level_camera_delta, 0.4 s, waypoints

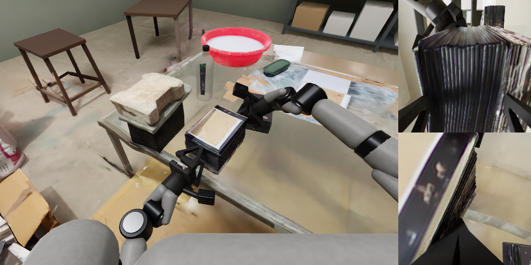R 120 456 504, -69 70 16, 19 -3 98, 0. L 2 457 352, 61 -6 79, 4 100 5, 77. Base. Camera 561, 0 71 70, 100 0 0

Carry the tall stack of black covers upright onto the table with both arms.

R542499478500509501500 L531498487499509500501 B500500500
